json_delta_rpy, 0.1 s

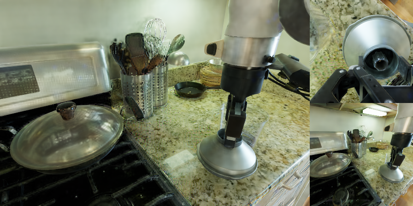R 398 195 124, -2 0 -100, -63 78 1, 56. Camera 196 500 381, 78 -43 -47, -49 -87 -1

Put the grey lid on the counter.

{"arm": {"position": {"x": -0.3, "y": 0.0, "z": -4.4}, "grip": 0.19}}
